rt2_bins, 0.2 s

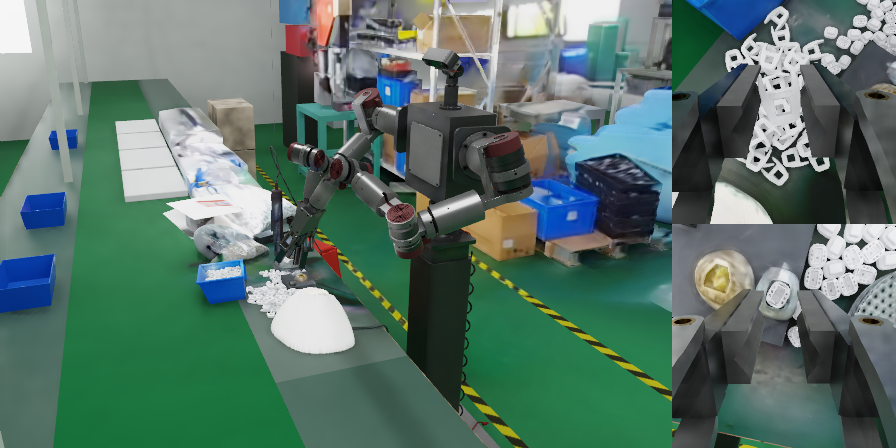R 422 -95 63, 20 4 -98, 25 -97 1, 19. L 507 25 144, 36 -40 -84, -79 -61 -6, 22. Camera 944 1674 869, -32 -88 -34, -94 35 0

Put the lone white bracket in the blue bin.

0 128 128 128 128 128 128 199 129 126 127 127 126 130 218
